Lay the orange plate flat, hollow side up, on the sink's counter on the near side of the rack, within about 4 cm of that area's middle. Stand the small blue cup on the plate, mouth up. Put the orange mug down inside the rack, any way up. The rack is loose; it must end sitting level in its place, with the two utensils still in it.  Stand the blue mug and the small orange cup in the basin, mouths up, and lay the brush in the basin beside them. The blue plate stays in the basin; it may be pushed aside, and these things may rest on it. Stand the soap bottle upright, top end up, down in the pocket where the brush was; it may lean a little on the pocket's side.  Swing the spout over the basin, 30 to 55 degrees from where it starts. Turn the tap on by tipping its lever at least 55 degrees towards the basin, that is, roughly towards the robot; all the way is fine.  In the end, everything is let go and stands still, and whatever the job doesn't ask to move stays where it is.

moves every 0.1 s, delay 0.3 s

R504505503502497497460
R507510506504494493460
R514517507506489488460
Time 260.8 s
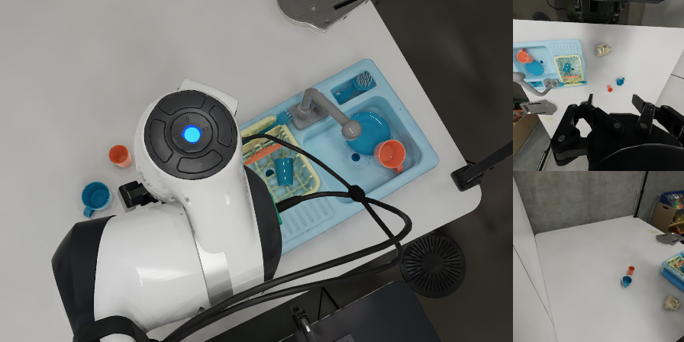C576 R475674291482598510411489457088e527568180

R518522508509485484460
R522525508510483482469
R524526508510482481479
R524526508509482481487
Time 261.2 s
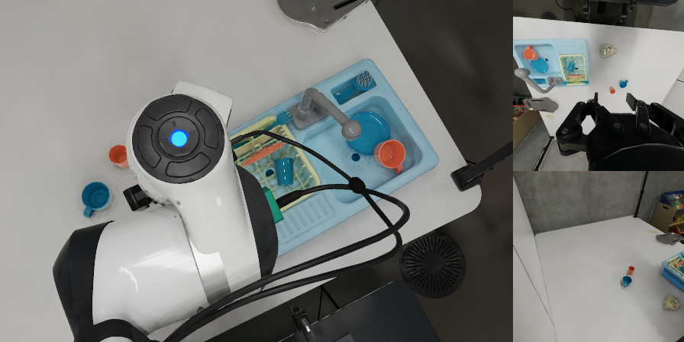C576 R478677292491599513414499449058e526568181

R524525508509482481500
R522524509509482482500
R520524509509482482500
R518524508508482483500
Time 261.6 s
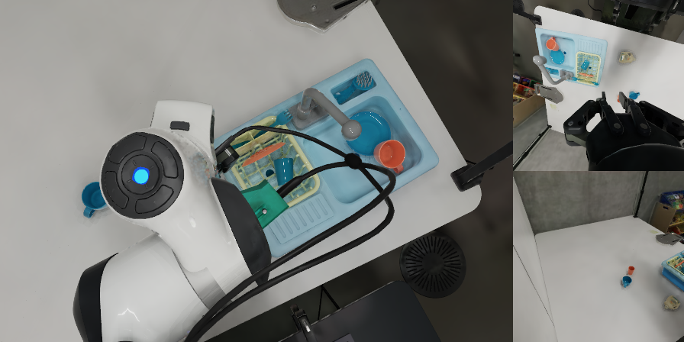C576 R485685293508597521427520434037e523568184

R517524508508482483500
R515524509508482484500
R514524509508482485500
R512524509507481485500
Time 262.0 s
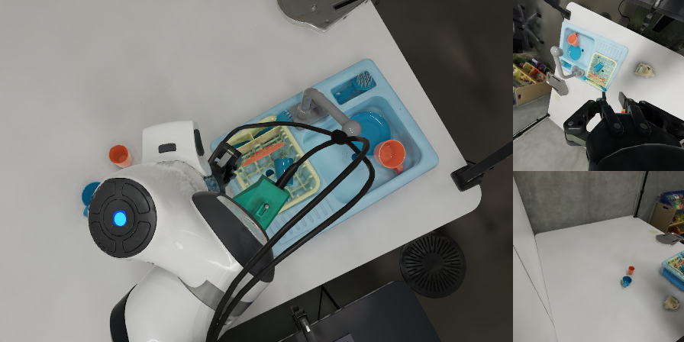C576 R491692295522592532448539424036e521568188

R510524509506481486500
R508524509506481486500
R506524509506481486500
R505525509506480486500
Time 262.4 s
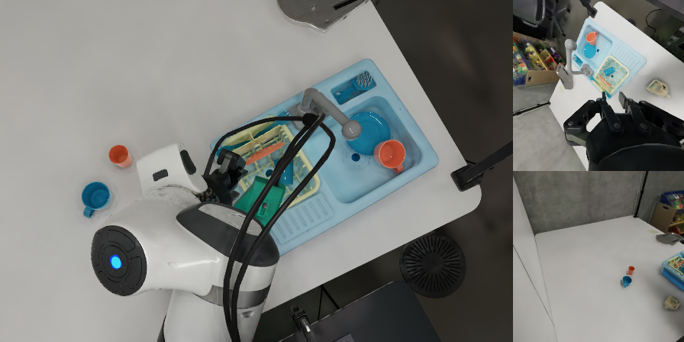C576 R496699298531584544473552419036e519568193

R504525509506480486500
R504525510506480486500
R503524512507481486500
R502525513507481486500
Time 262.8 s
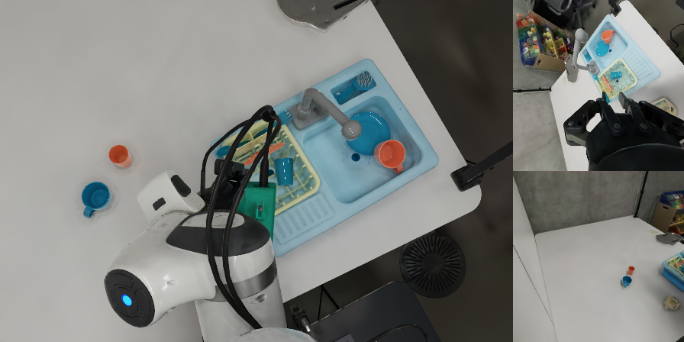C576 R498707299533577556501558419036e517570200

R500526513507480486500
R497528513507480486500
R494528512507480487500
R493521510506486491500
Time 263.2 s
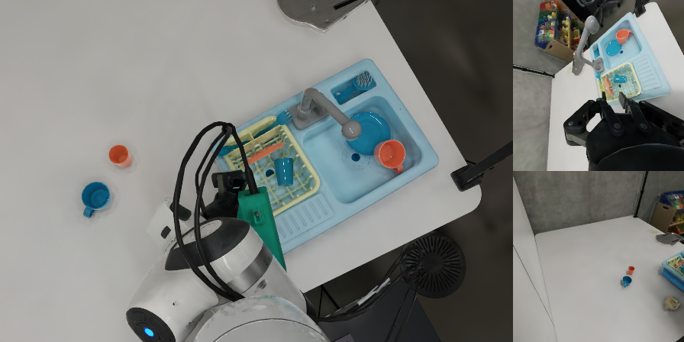C576 R500715300531568566528560425036e514572209

R492519509506488493500
R492515510506489494500
R493513509505490495500
R494512508504492496500
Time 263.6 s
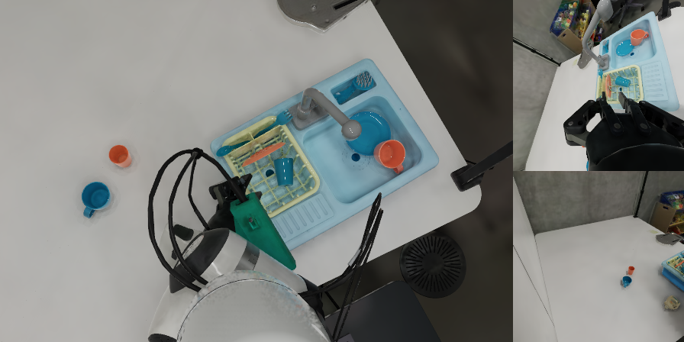C576 R500722301527562574548558434036e512576217

R495509508504494498500
R495508508504495498500
R496508507504495499500
R497508507504495499500
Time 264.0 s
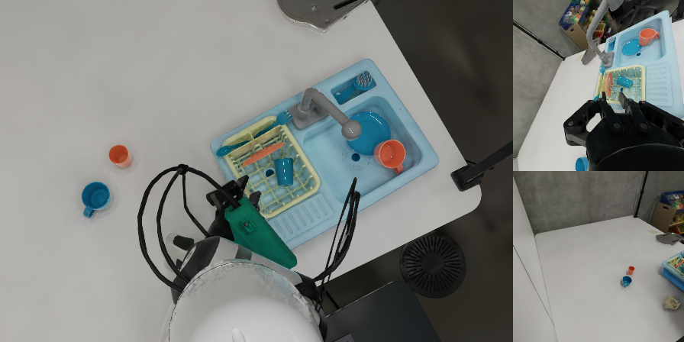C576 R499726302523558578558556441036e510578221

R498508507504496499500
R498505506503498500500
R498502506
R498500506
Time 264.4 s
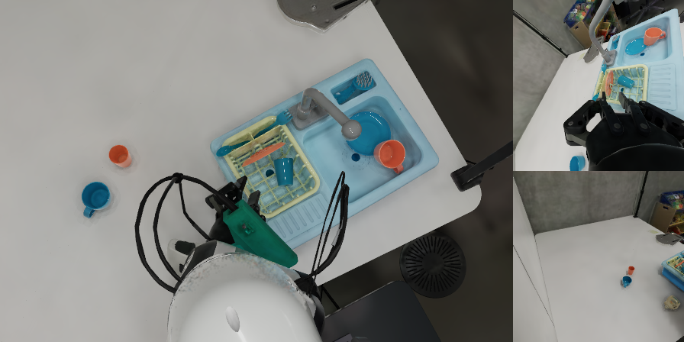C576 R499729303521556580562556445036e509580224

R498498506503500502500
R498498506503500502500
R498498506503500502500
R498499505
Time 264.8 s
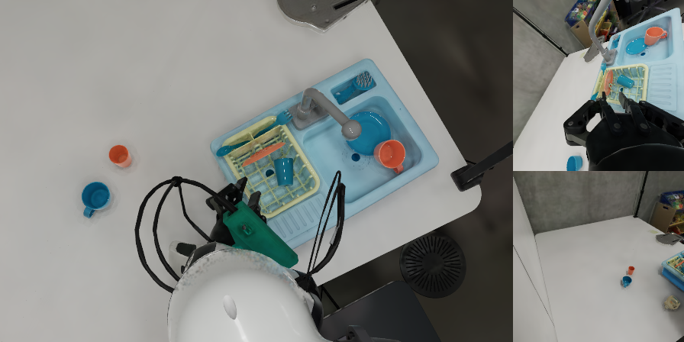C576 R499730303521556580563555445036e509581226

R499500503
hold
hold
hold
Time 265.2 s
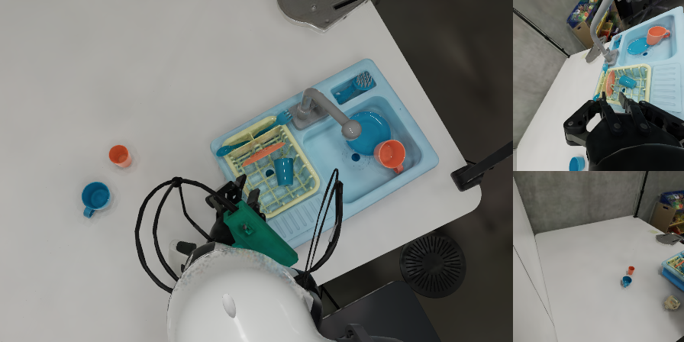C576 R499729304520555581562557446036e509581226

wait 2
R501505511499500499500
R502510522498501498500
R502510520498501498500
R503515521497500498500
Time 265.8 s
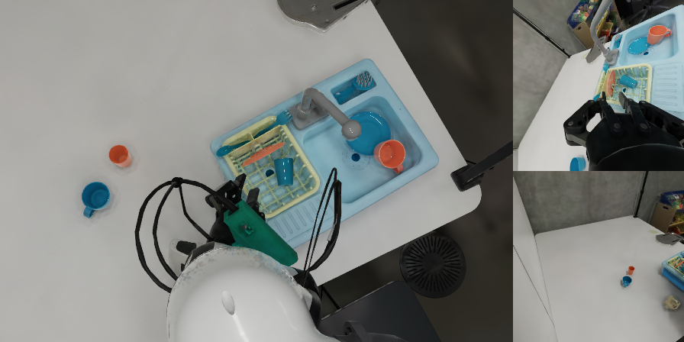C576 R499729304520554582562558447036e508582227

R503517519496500498500
R504517518496500498500
R504516517496500498500
R504515514496499498500
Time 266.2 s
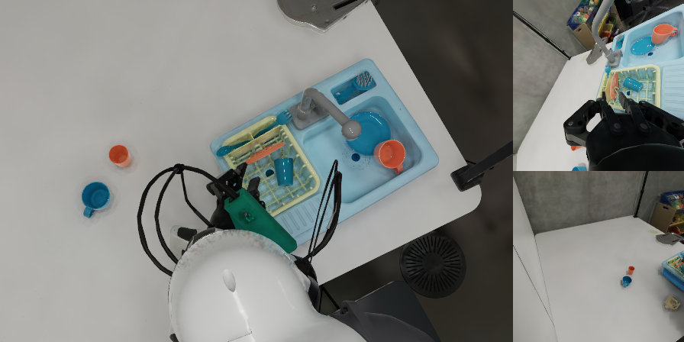C576 R499732311521553582561559446036e508585231

R504513512496499498500
R504511509495499499500
R504510507495499499500
R504509506496499499500
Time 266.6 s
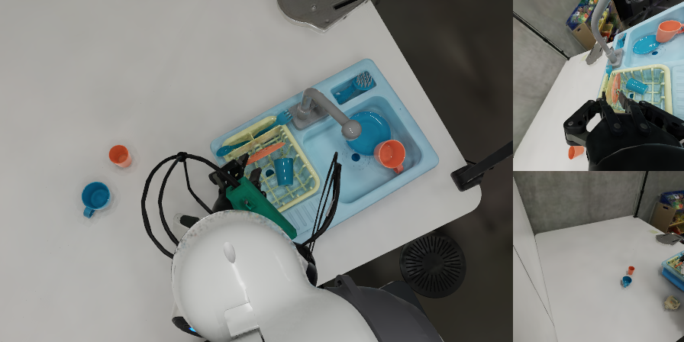C576 R500735316522553582561558446036e507588235

R504509506496499499500
R504509506496499499500
R503507504496499499500
R503506502496499499500
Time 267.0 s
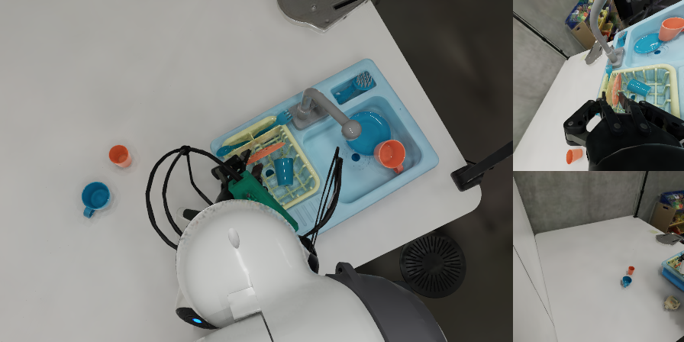C576 R501737318522553582561558446036e507590237

R502504500496499499500
R502503499496499499500
R501502499496499499500
R502502499496499499500
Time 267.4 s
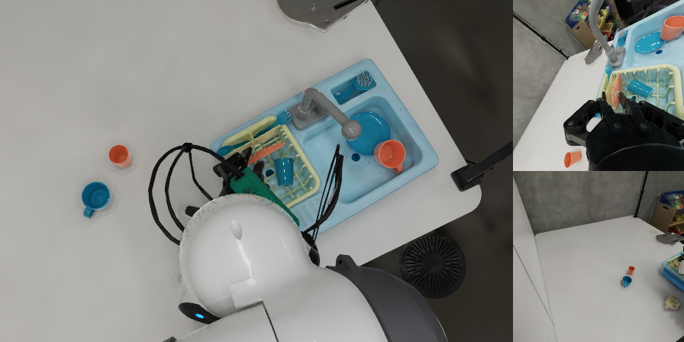C576 R501738319522553582561558446036e508591238

R502501500497500499500
hold
hold
R499499499
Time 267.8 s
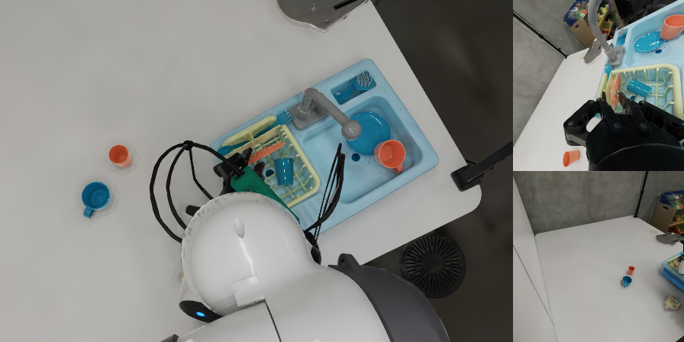C576 R502739319522555580562556445036e508591238

R498499498
R498499499
R499499499
hold
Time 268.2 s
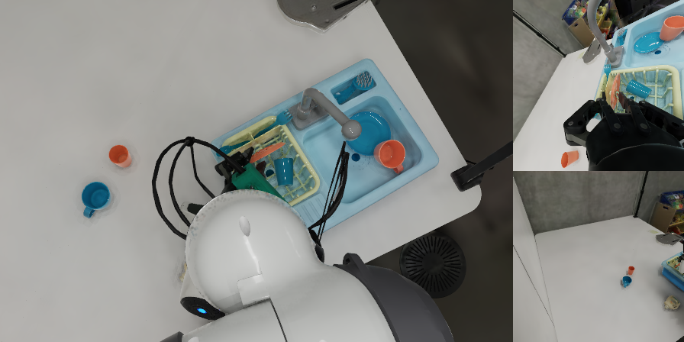C576 R502739319522556580562555444036e508591239

R501499499
R501499499
R501498499
hold
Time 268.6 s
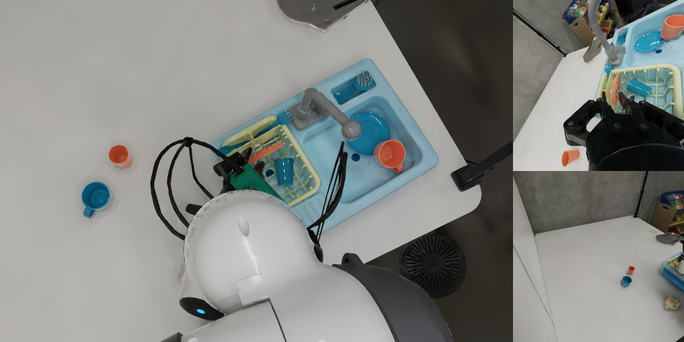C576 R501739319521556580562555444036e508591239

hold
hold
hold
hold
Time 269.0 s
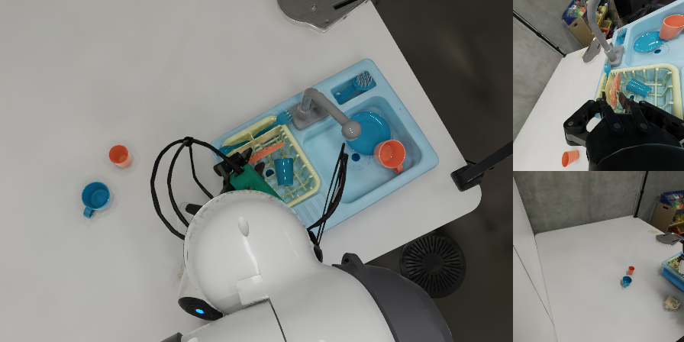C576 R501739319522556580562555444036e508591239

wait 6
R501500499500500500464
R501500499500500500464
R501500500500500500467
R500500500500499500476
R500500500500499500486
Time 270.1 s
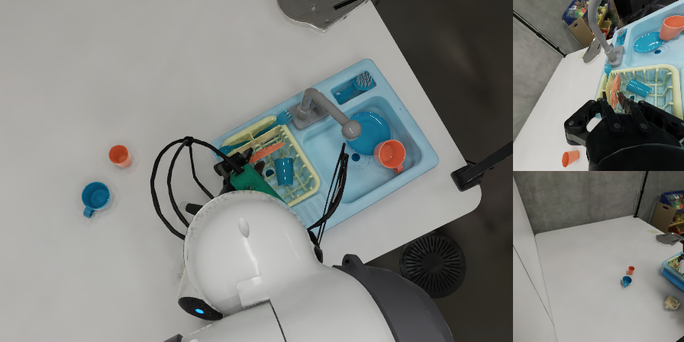C576 R502739319522556580562555444024e509591238

R500500500500499500495
hold
hold
hold
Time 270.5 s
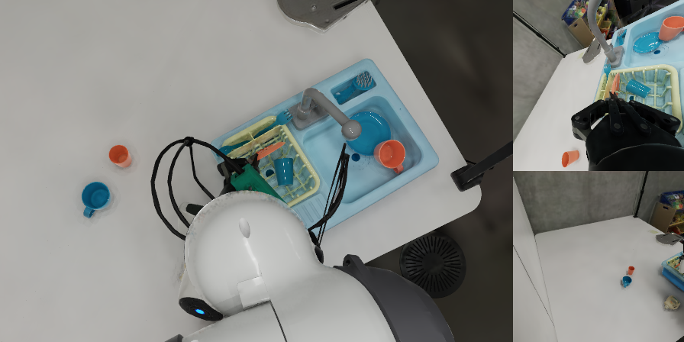C576 R502739319522556580562555444003e509591238

hold
hold
hold
hold
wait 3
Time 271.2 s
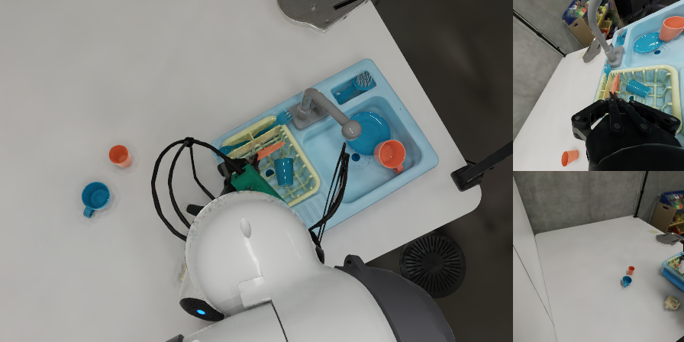C576 R502739319522556580562555444003e509591238

hold
R499500499
R500500498
R500487495
R501474493
R502462492
R502453492
R506455486498500495498
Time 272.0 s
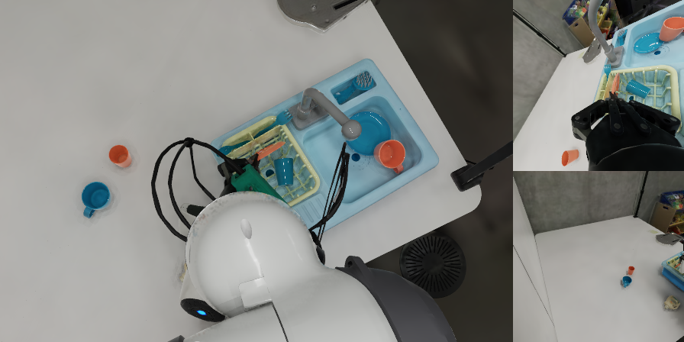C576 R502737318521556580562555445003e509589236

R511459480496499491498
R515468469493497485498
R517475463491495480498
R518480459490494477498
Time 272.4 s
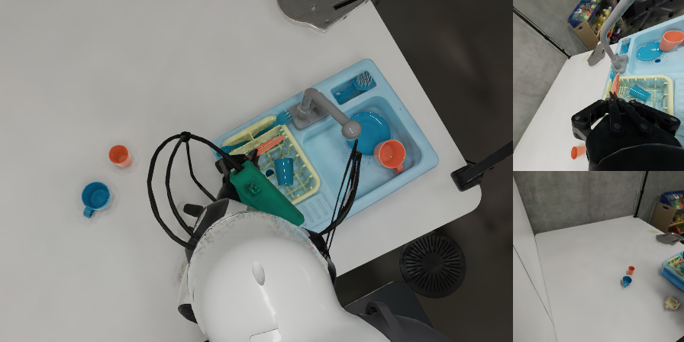C576 R502725317521555581565554446003e511582227

R517484458489494476498
R516488460488493476498
R516490462488493476498
R516492466488493476498
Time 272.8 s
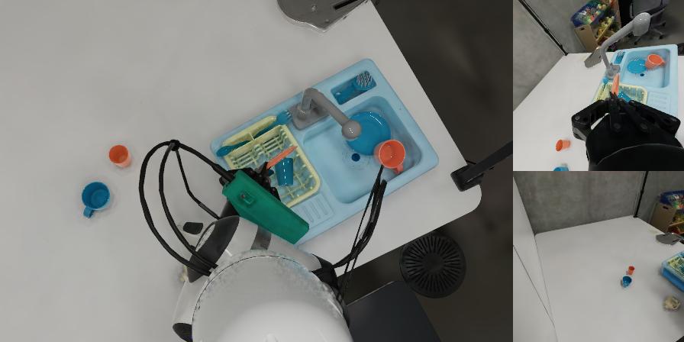C576 R507719306528557577578533447003e513576217

R516493468488493476498
R515495472488493476498
R515497474488493476498
R513499478487493476498
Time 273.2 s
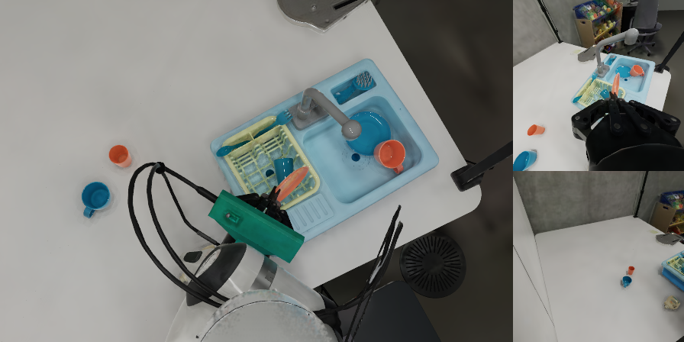C576 R512718296535559572588506452003e514573211

R512501480486494477498
R510503484485494477498
R509504486485494477498
R507507489484493477498
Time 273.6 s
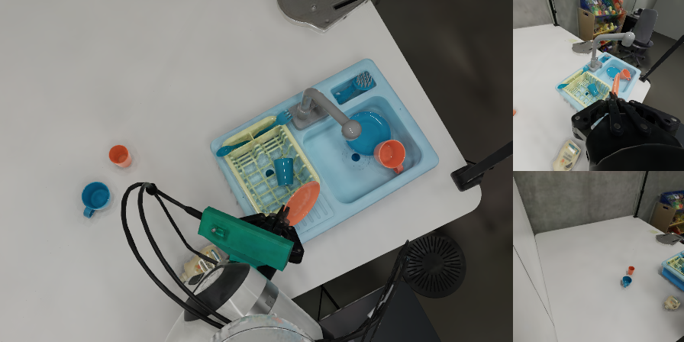C576 R516719288543560568590479461003e514572208

R505510491483494477498
R504515494482494478498
R502518497482494478498
R500521501481495478498
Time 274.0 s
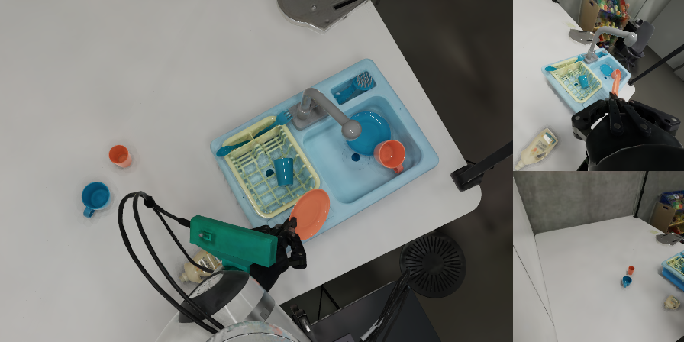C576 R519719284551559562585455473003e513572208

R498523504481495478498
R496526505480495479498
R496528506479495479498
R496530507478496479498
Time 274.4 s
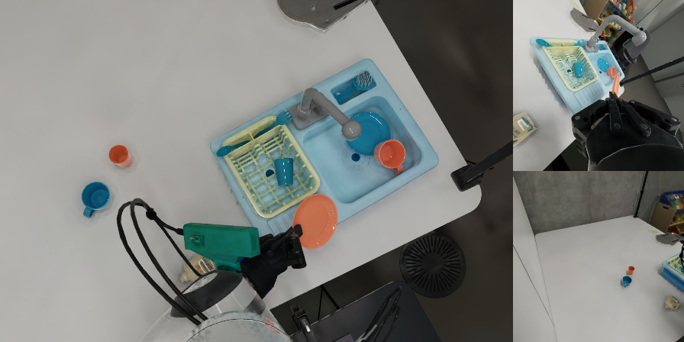C576 R521722282559558556574434489003e510575213

R495531508478496479498
R494533508479497481498
R494534507482498484498
R495530506485499487498
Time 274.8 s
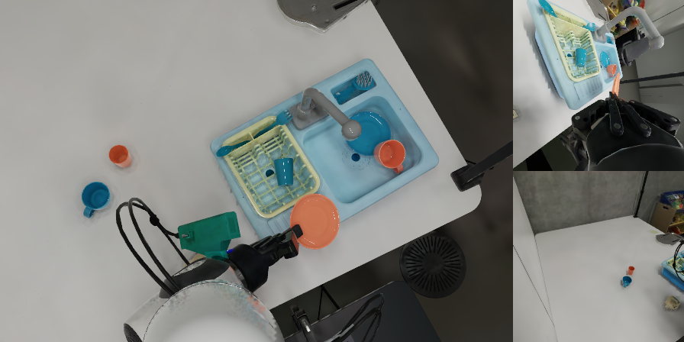C576 R521727283567556549560420508003e505580221

R496527503490500491498
R496524501494501493498
R496520500496501495498
R496518499497501496498
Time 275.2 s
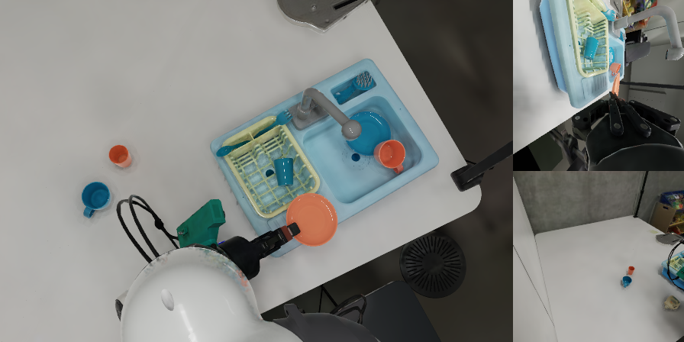C576 R520734284572554544549416522003e501586229

R496517499497502496498
R497516499498502497498
R497515499498502497498
R497513499498502497498
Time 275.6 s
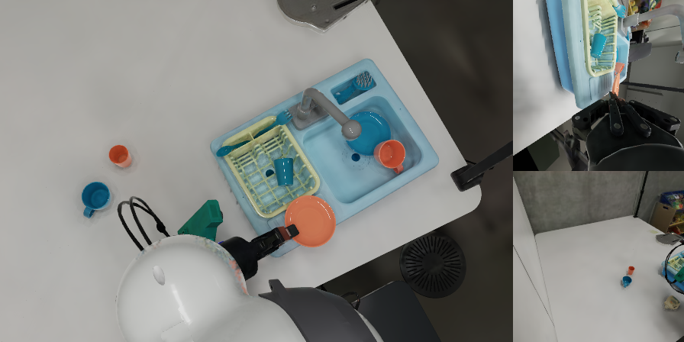C576 R520738284573553543547416525003e499589233

R497510500499502497498
R497508500499502497498
R498507500499502497498
R498506500499502498498
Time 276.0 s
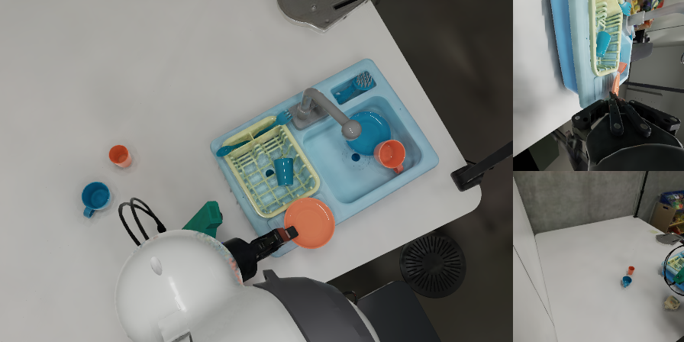C576 R520740283573554542547416526003e498591234

R498506500499502498498
R498505500
R499504500
R500503500
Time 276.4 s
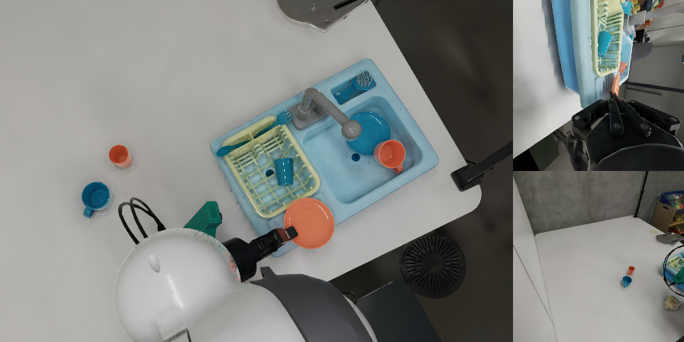C576 R520741283574553541547415525003e497592235

hold
hold
R501498501
R501498501
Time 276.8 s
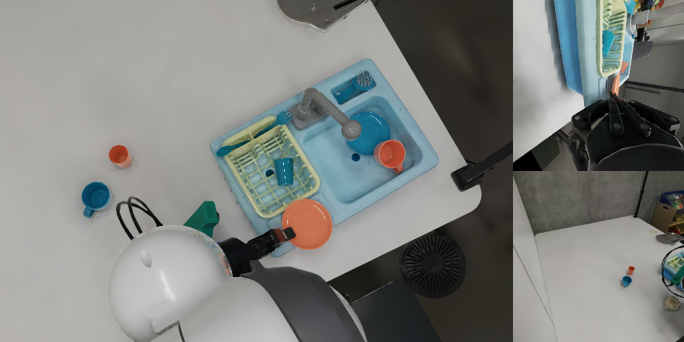C576 R519743283575552541546415526003e496593236

R501498500
hold
hold
hold
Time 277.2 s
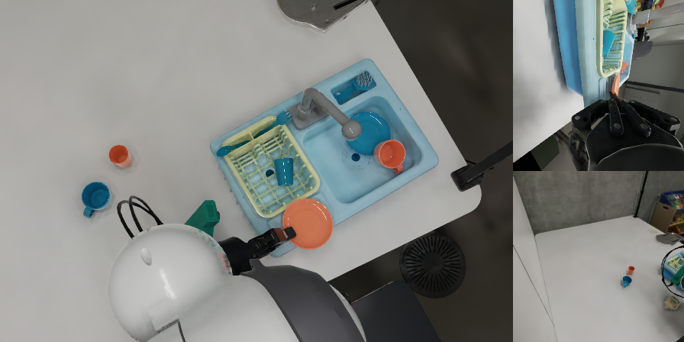C576 R519742284575552540545415526003e496594236

hold
hold
hold
hold
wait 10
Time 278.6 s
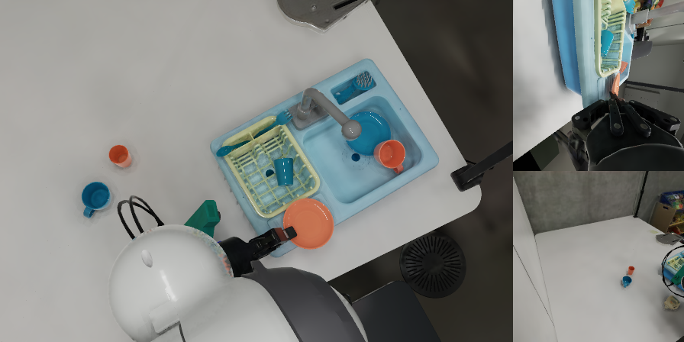C576 R520742283575552540545415526003e496593236

R499501500500500500514
R499501500500500500512
R499501500500500500510
R500501500
R500501501
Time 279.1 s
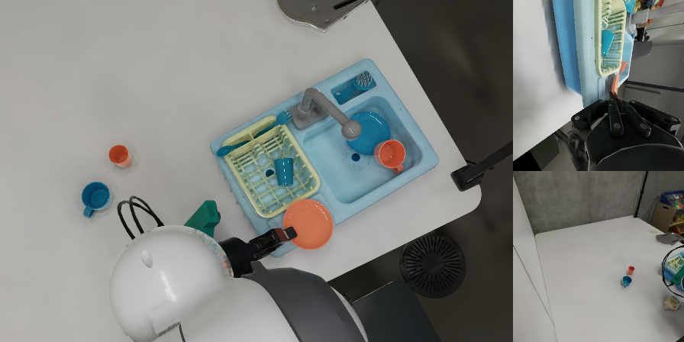C576 R519742283575552540546415526013e496593236

hold
hold
hold
hold
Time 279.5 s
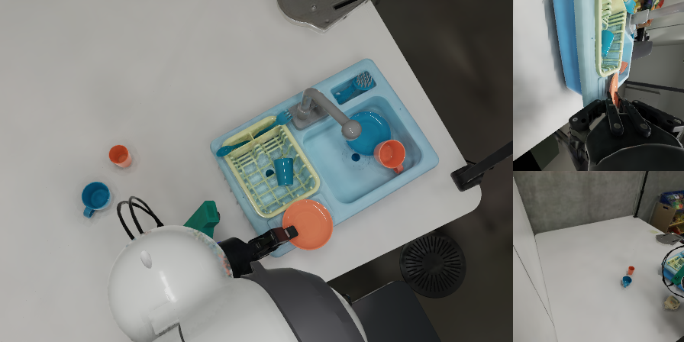C576 R519742283575552540546415526014e495593236

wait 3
R500501500
hold
R490498494
R482495488
R475488487500501502500
R472481488500501503500
R477466501498504508500
R484454513497507512500
R492449525495511516500
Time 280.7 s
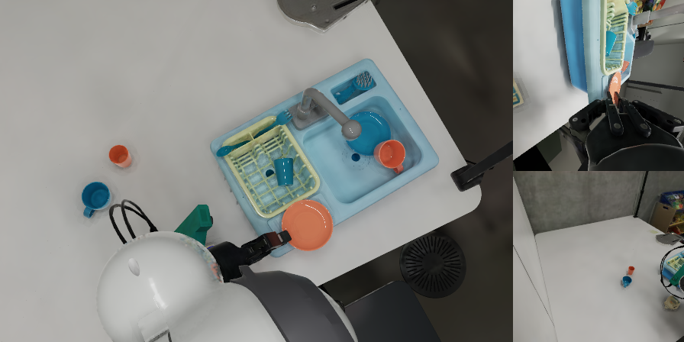C576 R514741280574554539548416526014e496591233

R498448533495513519500
R502459537494513520500
R504470539494514520500
R505486538494514520500
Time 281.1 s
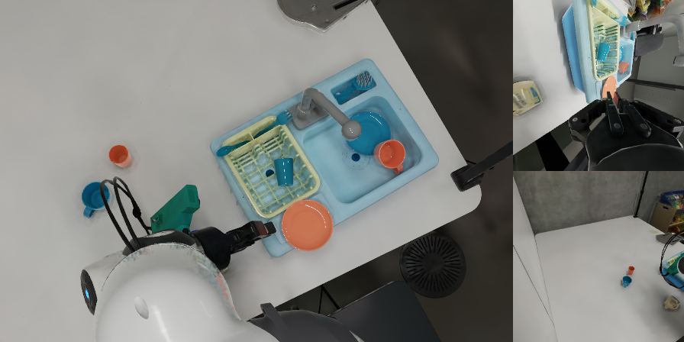C576 R508730287569565530561424524014e501583226

R504499539493515519500
R504513538492515519500
R503523537492514517500
R501526528493510512500
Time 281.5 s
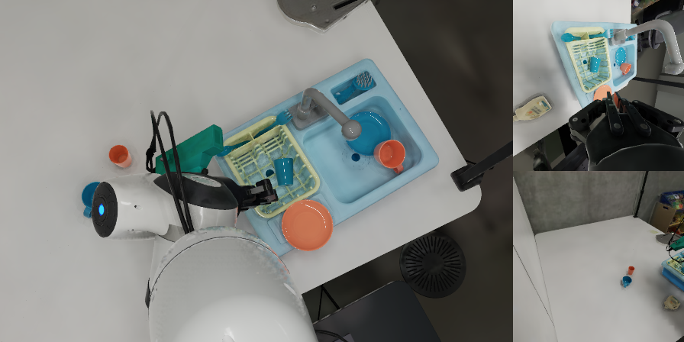C576 R510721299557581517579441517014e510579222

R500531523493509510500
R497532518493508509500
R497530516493507508500
R497527514494506507500
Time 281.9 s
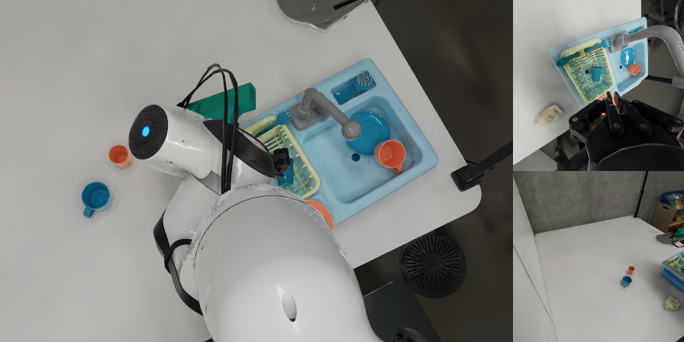C576 R512724309545589506589454509014e514582228

R497524511495505506500
R496522506496504505500
R495521502496503504500
R495520500496502503500
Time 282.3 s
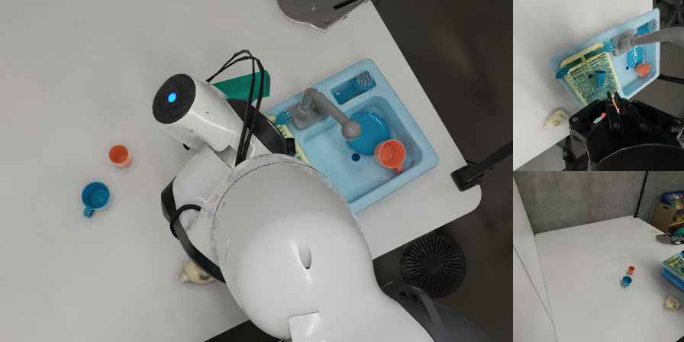C576 R512729313539592499592461505014e515586234

R496519499496502503500
R496519499496502503500
R496518499497502503500
R496515498497502503500
